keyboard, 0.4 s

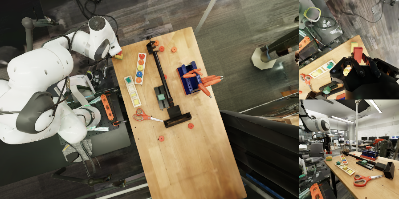R -213 971 363, 0 100 3, 25 -3 97, 32. Camera 1072, 0 100 6, 100 1 0

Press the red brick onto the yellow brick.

> w1 x32
